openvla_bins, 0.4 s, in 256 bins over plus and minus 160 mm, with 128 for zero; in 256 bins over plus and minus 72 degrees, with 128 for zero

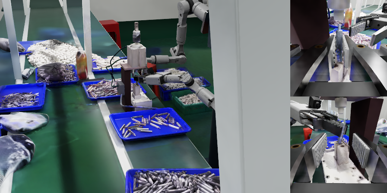R -40 -121 1959, -2 45 -90, -100 0 2, 42. L -40 -97 1893, -72 -5 69, 67 -30 68, 10. Camera 851, 0 -92 -40

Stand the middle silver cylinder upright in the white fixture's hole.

128 128 128 128 128 128 140 127 128 130 131 127 132 19
